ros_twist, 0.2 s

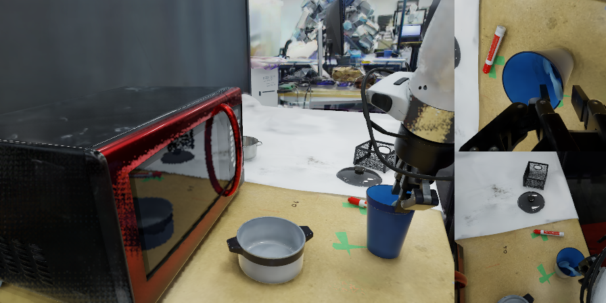R 382 59 137, 19 -40 -90, -38 81 -44, 31. Camera 316 577 394, 61 -71 -35, -77 -64 -4

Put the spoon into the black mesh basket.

twist: {linear: {x: 0.000, y: 0.000, z: 0.000}, angular: {x: 0.00, y: 0.00, z: 0.00}}
gripper: {position: 0.032}
